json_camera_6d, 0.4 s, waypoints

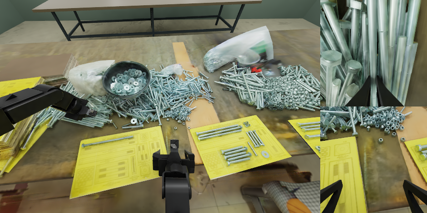R 50 186 489, 4 -22 97, 100 0 -4, 99. L -377 44 636, 7 39 92, -28 89 -36, 9. Camera 557, -1 -60 -80
{"right": {"position": [0.050, 0.186, 0.489], "rotation": [-0.011, -0.976, -0.219, 0.999, -0.002, -0.043], "gripper": 0.099}, "left": {"position": [-0.377, 0.044, 0.636], "rotation": [0.957, 0.235, -0.173, -0.284, 0.888, -0.361], "gripper": 0.009}}

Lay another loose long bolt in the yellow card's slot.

{"right": {"position": [0.050, 0.186, 0.489], "rotation": [-0.011, -0.976, -0.219, 0.999, -0.002, -0.043], "gripper": 0.099}, "left": {"position": [-0.310, 0.063, 0.568], "rotation": [0.990, 0.109, -0.088, -0.135, 0.907, -0.399], "gripper": 0.000}}
